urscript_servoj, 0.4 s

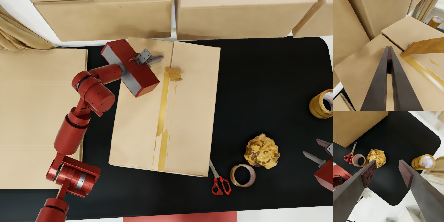R joints 157 -45 -97 -114 85 131 10, 347 -383 261, 39 24 -89, 62 -78 6, 48. L joints -148 -100 119 -70 -35 79 13, 639 70 286, 42 -59 -68, -81 -58 0, 0. Camera 285 60 1221, 20 -1 -98, -4 -100 0
servoj([2.7363, -0.7871, -1.6957, -1.9890, 1.4792, 2.2872, 0.1711]) # right
rq_move(126) # right
servoj([-2.5904, -1.7529, 2.0755, -1.2162, -0.6195, 1.3757, 0.2348]) # left
rq_move(255) # left

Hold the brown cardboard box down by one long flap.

servoj([-2.5889, -1.7686, 2.0747, -1.2007, -0.6098, 1.3491, 0.2535]) # left
